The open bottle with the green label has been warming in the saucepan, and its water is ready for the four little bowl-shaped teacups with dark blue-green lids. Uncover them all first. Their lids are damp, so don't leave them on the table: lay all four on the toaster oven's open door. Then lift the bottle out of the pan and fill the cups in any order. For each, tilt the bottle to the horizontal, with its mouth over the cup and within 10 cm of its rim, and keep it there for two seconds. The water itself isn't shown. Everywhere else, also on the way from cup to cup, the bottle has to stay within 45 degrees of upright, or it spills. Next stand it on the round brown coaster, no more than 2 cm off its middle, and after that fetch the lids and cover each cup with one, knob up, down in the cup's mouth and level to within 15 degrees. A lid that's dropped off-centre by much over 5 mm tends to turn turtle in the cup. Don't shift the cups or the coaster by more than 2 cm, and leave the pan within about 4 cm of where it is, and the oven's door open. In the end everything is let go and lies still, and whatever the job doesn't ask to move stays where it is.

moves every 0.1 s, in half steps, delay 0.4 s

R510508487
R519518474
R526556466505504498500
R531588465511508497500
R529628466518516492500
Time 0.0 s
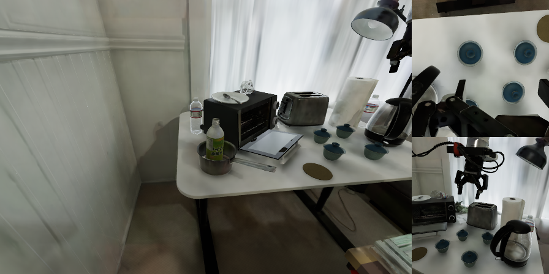C529 R676525408492597477400491497083e669434307

R524652465523522488500
R516668468527528485500
R511672469529530484500
R508666474529530484500
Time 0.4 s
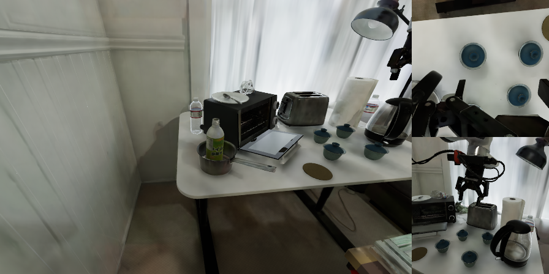C529 R679533406491597478400491500083e669434307

R506660481528528486500
R506642490523524488500
R506624494517518491500
R506602501509512492500
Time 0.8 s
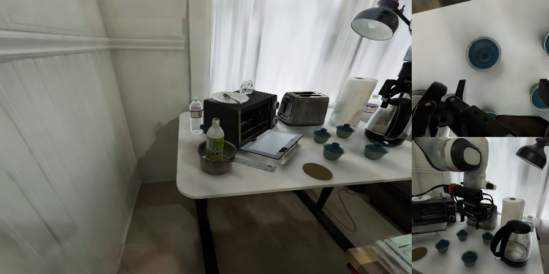C529 R681562402495600494401496514083e669434308

R504584505506508494500
R502564508504506498500
R502550508
R501530507
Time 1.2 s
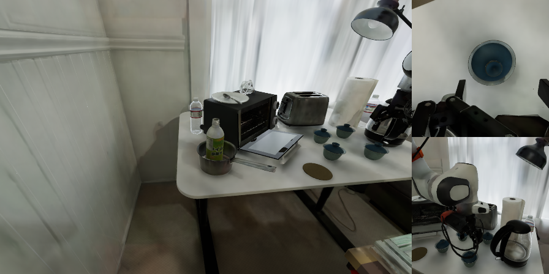C529 R682580400499600503403499523083e669435315

R500514509
R501504510
R500498512
R500498512
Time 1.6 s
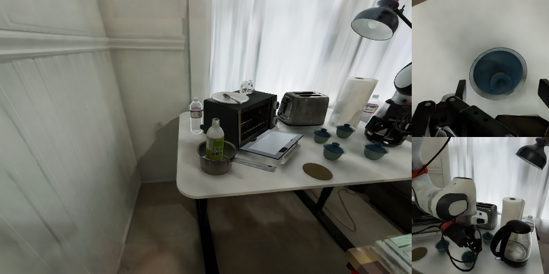C529 R682591400502600504403501525083e668438324

R500498512
R500500509
R502500505
hold
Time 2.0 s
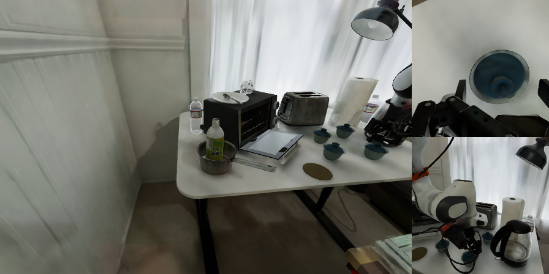C529 R682591400502600504403500525083e668438326

hold
hold
hold
hold
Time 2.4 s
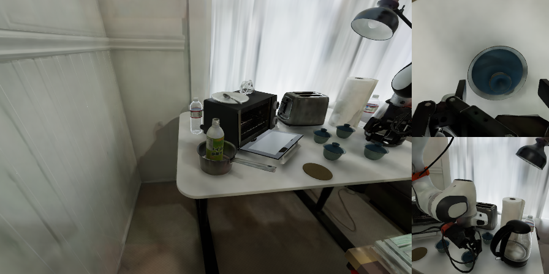C529 R682591401501600505403500526083e668438326

hold
R501506498500500500460
R502512497500500500460
R502512497500500500460
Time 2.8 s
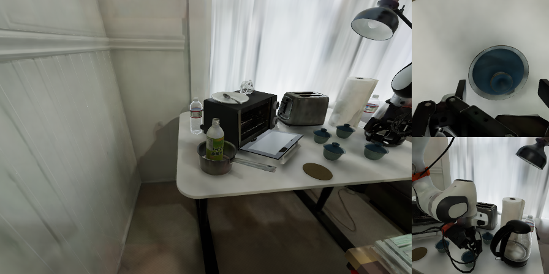C529 R682591401501600505403500526083e668438326

R499510497500500500460
R499506497500500500460
R499502497500500500460
R501500498500500500460
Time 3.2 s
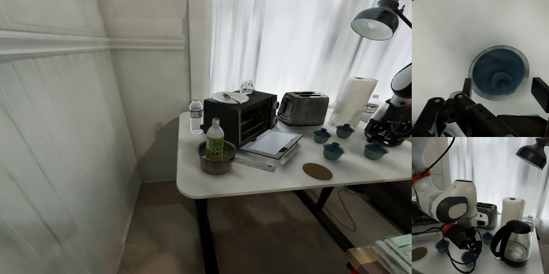C529 R682592401501600505403500526062e668439327

R501498498500500500464
R501498498500500500472
R501498498500500500472
R497474501500500500472
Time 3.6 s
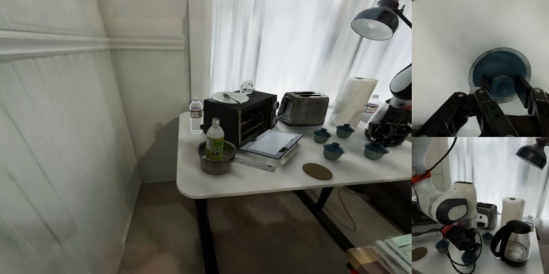C529 R682593401501600505403500526028e668439328

R493450501
R471430507498500499490
R447414509495500497490
R401420520494500494490
R367430528492502493490
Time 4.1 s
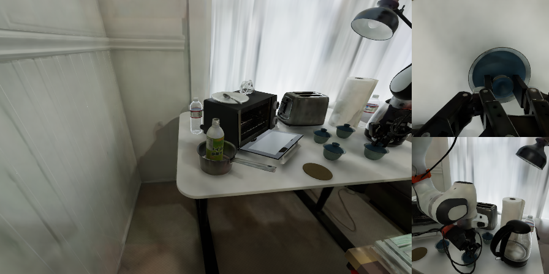C529 R682592402501600506403500526027e668439326

R342454535492502491490
R336474538488502489490
R337488544487504486490
R343498549487504486490
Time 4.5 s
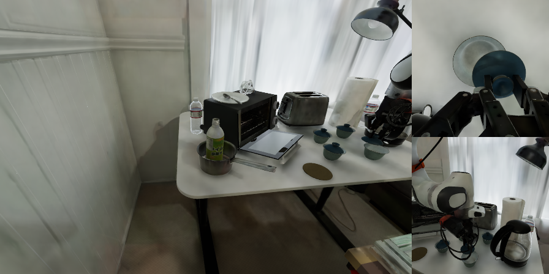C529 R674584405501600505403500525027e667437321

R347504556486504485490
R346508560487504483490
R350512562487504483490
R351516565489504482490
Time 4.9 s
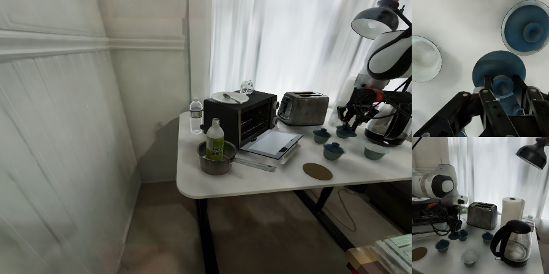C529 R648578411503600502403503524027e662437322

R371524558491504483490
R392530554493504484490
R425540543493504484490
R452548537494506485490
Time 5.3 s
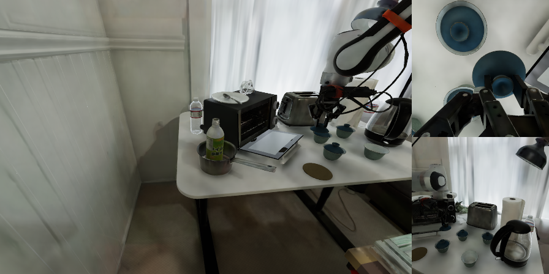C529 R619579418507600497403507523027e653443333

R480546528497504485490
R496542519499504486490
R507532511501504487490
R511522509501504489490
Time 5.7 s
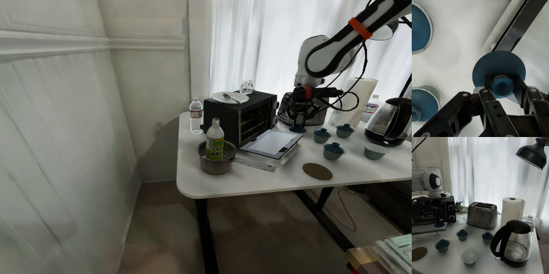C529 R604583423508599493403510523027e647449342

R511510509501504489490
R511502509503502490490
R511500509503502490490
R512498507503502490490
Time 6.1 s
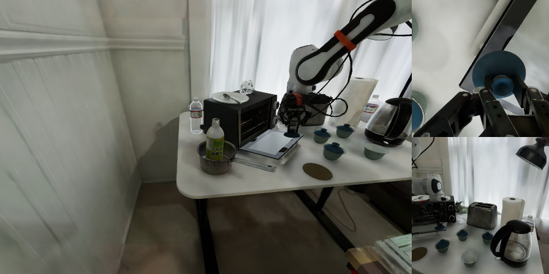C529 R601590425510599491403512523027e644454348

R512498507503502490490
R512498507503502490490
R510498506502502492490
R508498502501502494490
R505498498
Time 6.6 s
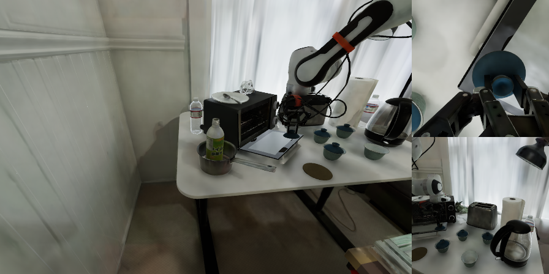C529 R601591425511599491404512523027e643455349

R504498498
hold
hold
hold
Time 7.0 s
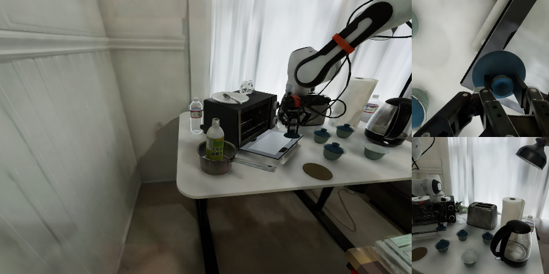C529 R602591426513599493404515524027e643455349

hold
R500498500500500500540
R500498500500500500540
R504476500500500500540
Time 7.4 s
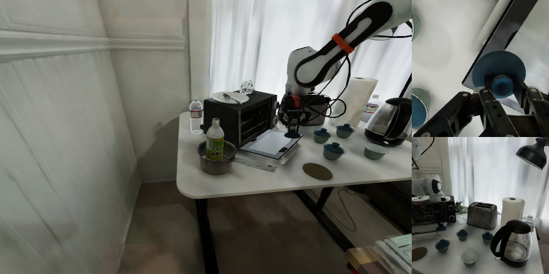C529 R602591426514599492404516525027e643455349

R508454502500500500540
R539440508504502500540
R566430514506506501531
R613440523511510501523
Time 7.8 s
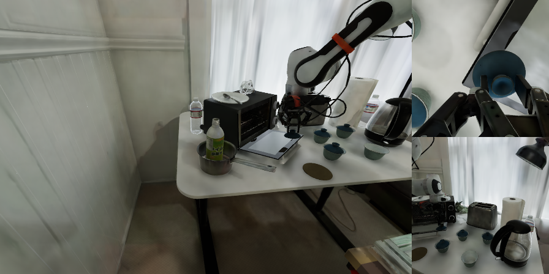C529 R602590426514599492404516525044e643455348

R650454523514512503514
R676472526519514504506
R682486527522516506500
R678494527524518507500
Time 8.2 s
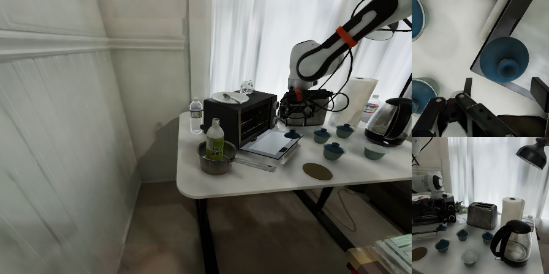C529 R608583431515599495406516529077e646452346

R672496526526518508500
R668496528527516506500
R667494530527516506500
R662500530525514505500
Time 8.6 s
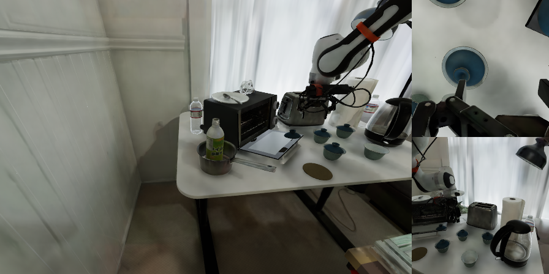C529 R636580438515599501410513541083e653448343

R658506529523512504500
R630522525519510504500
R606540523516506504500
R565558519511502504500
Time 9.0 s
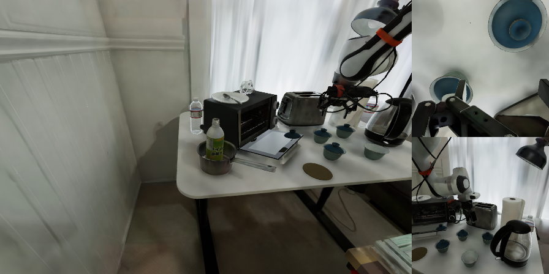C529 R663580445515598511415507552083e660447343

R536570513509500505500
R513564510506498506500
R501554510504498505500
R500534512504498505500
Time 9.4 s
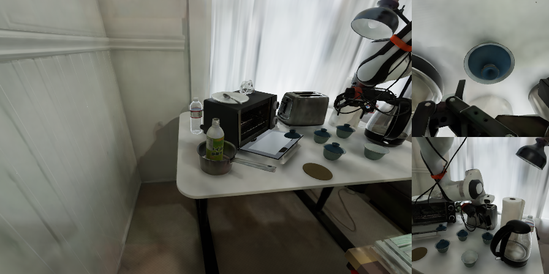C529 R683583448516597517418503558083e665449346

R499516513506498506500
R499506513506498506500
R499502511507498504500
R500502509507498504500
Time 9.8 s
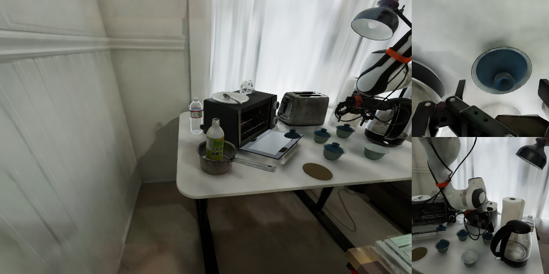C529 R685592448516597517418503558083e665452350

R499504506504498505500
R501504503
R500504500
hold
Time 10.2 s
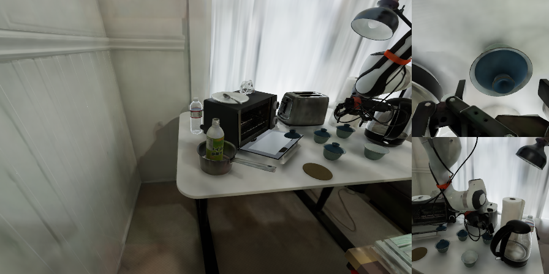C529 R684592449516597518418502558083e666453351

R497502498
R495500497
R497500498
hold
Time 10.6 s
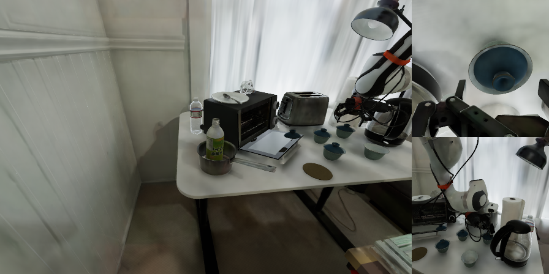C529 R685592450514597519418501557083e666454352

hold
hold
hold
hold
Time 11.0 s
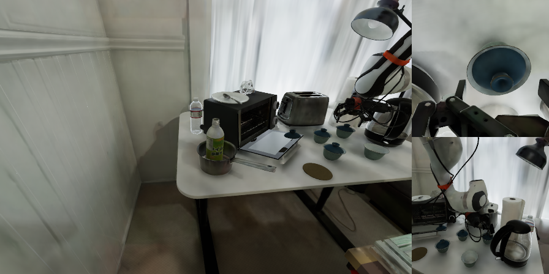C529 R684592450514597519418500557083e666454352

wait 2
R499498497500500500460
R498498495500500500460
R498498495500500500460
R498498496500500500460
R499496497503500499460
R498496499503500499460
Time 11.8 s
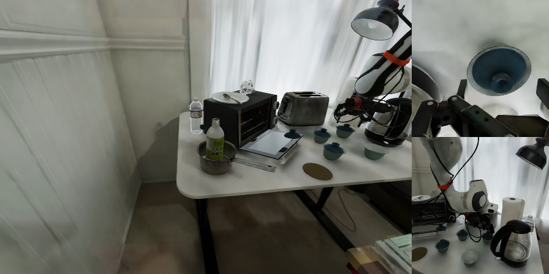C529 R684593449514597519418500557071e666454352

R499496497501500498460
R499494497500500500464
R499494497500500500472
R499494497500500500472
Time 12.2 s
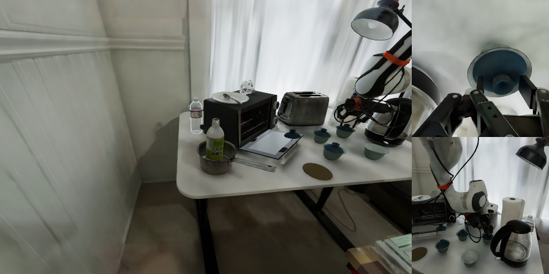C529 R684593449514597520418500557040e666454352

R497468498500498500473
R495444497
R468424491498488499490
R444414482494478499490
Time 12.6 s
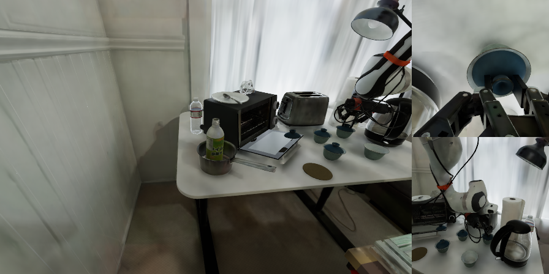C529 R684593449514597520418500557027e666453351

R396426469489464499490
R360442460488452498490
R336468453486440497490
R326486450486432497490
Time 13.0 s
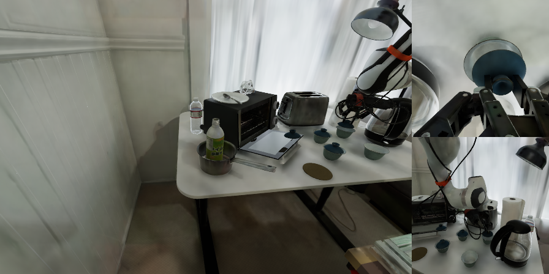C529 R681585450513597522416499554027e665450347

R328496451487426495490
R332500456487424495490
R336500460485422494490
R337500463485422494490
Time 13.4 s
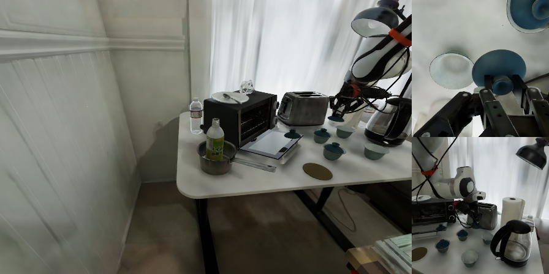C529 R657577445507598521404500529027e662445340

R334498468486422497490
R328498474486422497490
R324504479486426497490
R319512483485430498490
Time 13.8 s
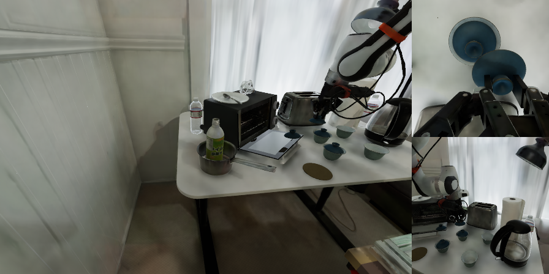C529 R630578437501599517401503489027e657444338

R334532489487440499490
R352546494487448499490
R392566504489460499490
R424576512492470498490
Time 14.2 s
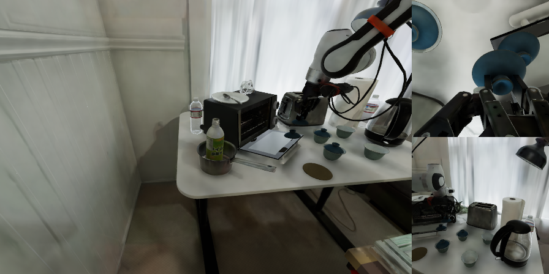C529 R604576430497599512412503452027e652445338

R459576520495480497490
R479568525497488498490
R489554528498492499490
R490542529
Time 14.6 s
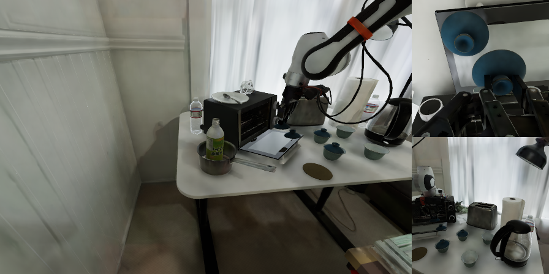C529 R584581426495600506426500433027e647450344

R492534530
R495532529
R495526529
R496520528
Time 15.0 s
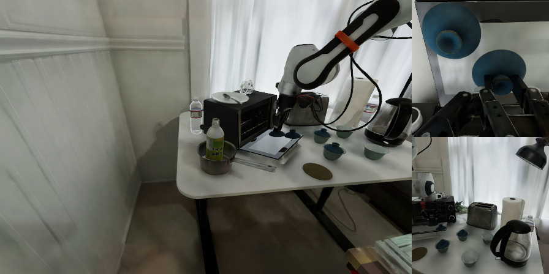C529 R583589425495600503429499430027e644454349

R496516528
R496512528
R496512528
R497512526
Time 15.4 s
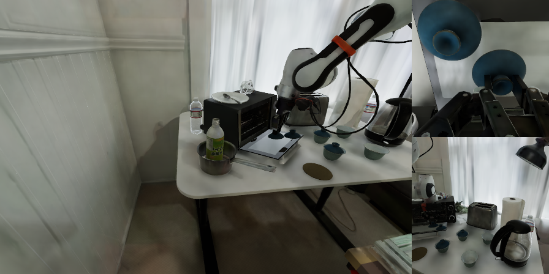C529 R582591425495600503429499429027e644456350

R496514523
R497512517
R497508510
R498502503
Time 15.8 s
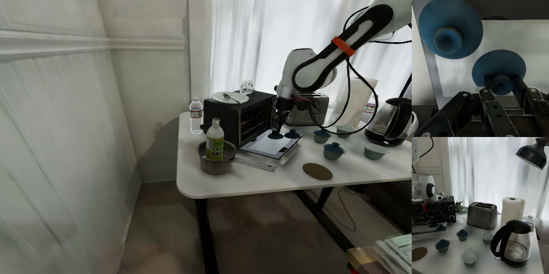C529 R582592427495600504430499429027e644457351

hold
R500496496
R500496496
R501496494
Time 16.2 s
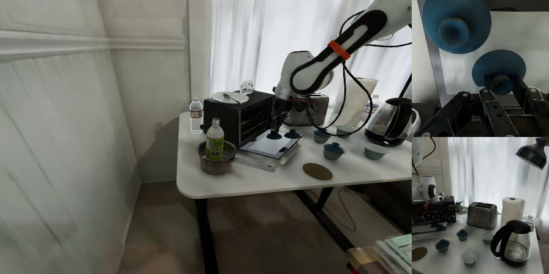C529 R582594429495600504430500429027e643458353

R501496494
R503496495
R502496497
R502496497
R502496497
R502496497
R502496497
R503496495
R503496495
R503498495
R503498495
R502500497
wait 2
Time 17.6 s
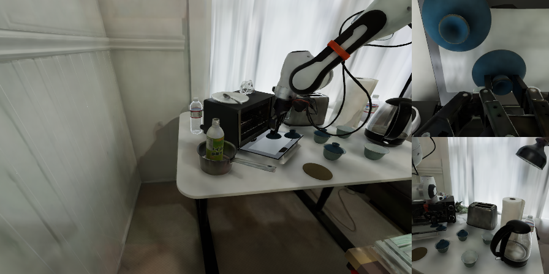C529 R582593429495600505430500429027e643458353

R500500500500500500540
R500500500500500500540
R506476501500502500540
R511452501500502500540
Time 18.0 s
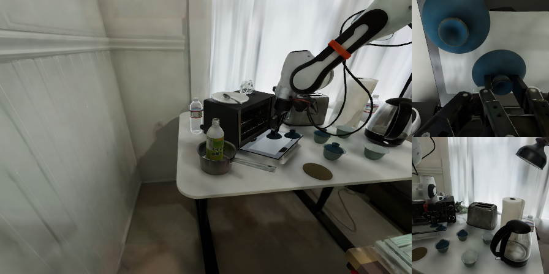C529 R582593429495600504430500429027e643458352

R542436503498510499540
R575428501498516499531
R625440502496530500523
R663458500496540500515
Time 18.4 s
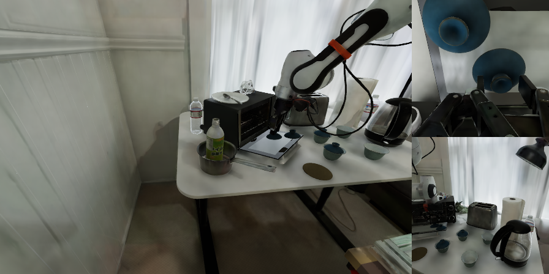C529 R582591429495600505430500429052e644457351

R686478500495548502506
R693490499495552502500
R686500500496552502500
R675506503498550503500
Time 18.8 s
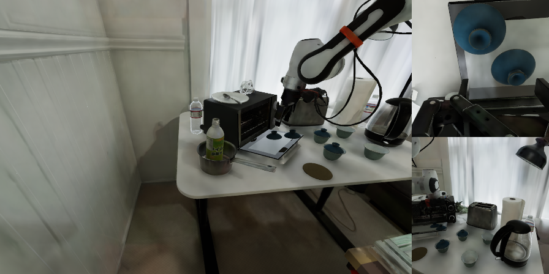C529 R596582432497600507422502438084e649451346

R648518503500540504500
R622528504502532505500
R580544504502520505500
R550556505502512505500
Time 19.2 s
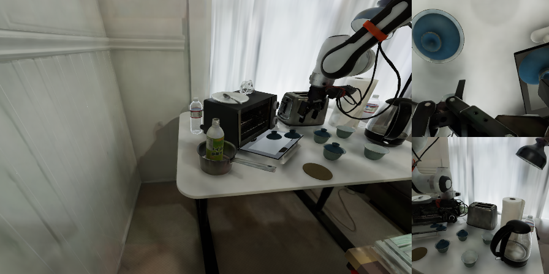C529 R627581433500600505408502460083e657446341

R519558506501506507500
R501558510501502507500
R495546513
R494532515
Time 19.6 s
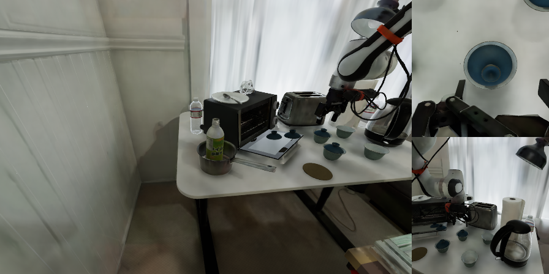C529 R645585433501600505404503473083e661446341

R494520515
R496514516
R496512516
R497512514
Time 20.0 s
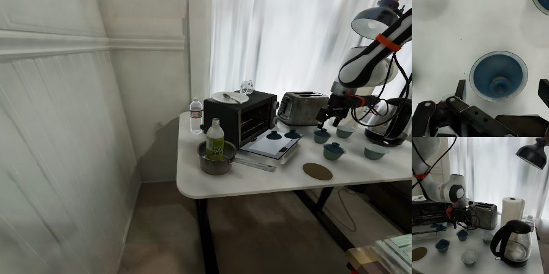C529 R645590432501600505403502474083e661447344

R498512512
R497508510
R496504507
R495500504
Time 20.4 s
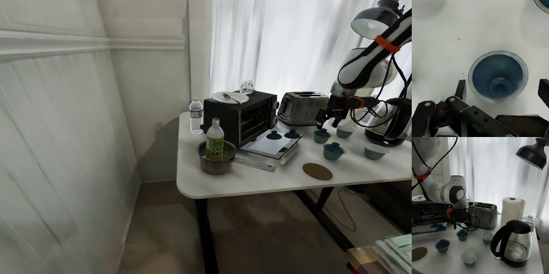C529 R645591433499600505403500475083e661448345

R497498501
R498496499
R499498497
R500498496
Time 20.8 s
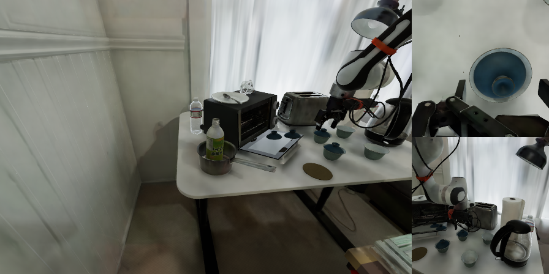C529 R645592434498600505403500474083e661449346

R500498496
R502498497
R502498497
R502498497
R500498496
R500498496
R500498496
R500498496
R500498496
R500498496
R500498496
R501498494498500499460
R502498492498500499460
R501498494498500499460
R501498494498500499460
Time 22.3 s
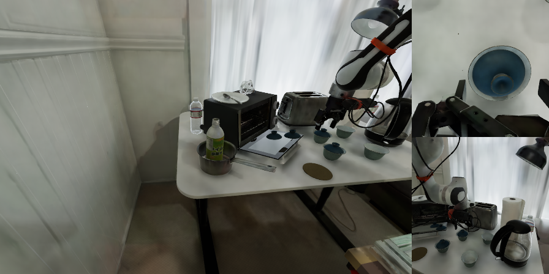C529 R645592435498600505404500474083e661449346

R502498497501500498460
R502496497501500498460
R502496497501500498460
R501496498501500498464
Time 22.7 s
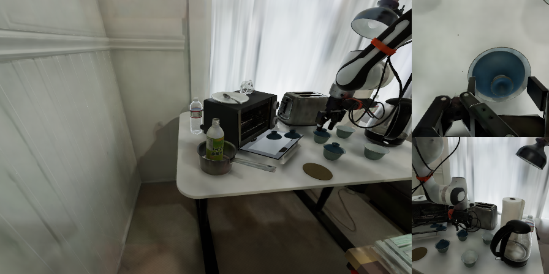C529 R645593434498600505404499474053e661449346

R501498498501500498472
R502500501500500500473
R498476499500500500473
R495450497
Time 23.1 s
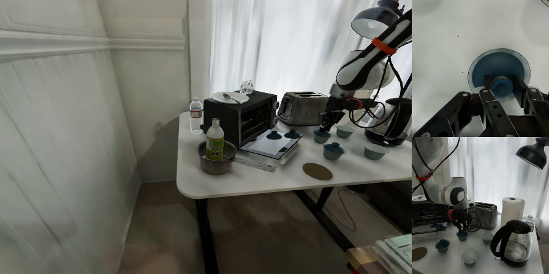C529 R645592434498600505404500474027e661449346

R470432481498500496490
R443420463
R398434436494502494490
R369450415492502491490
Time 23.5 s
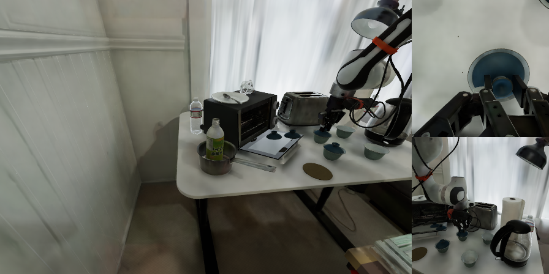C529 R645591434498600505404500474027e661448344

R351474402491502488490
R345490401489502487490
R342498413489502487490
R342502427489502487490
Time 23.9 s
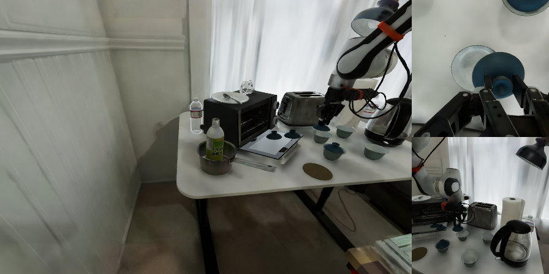C529 R635581429500600503404500473027e659444338

R351504459493502489490
R357508488493502489490
R386530511494502490490
R408552524495502493490
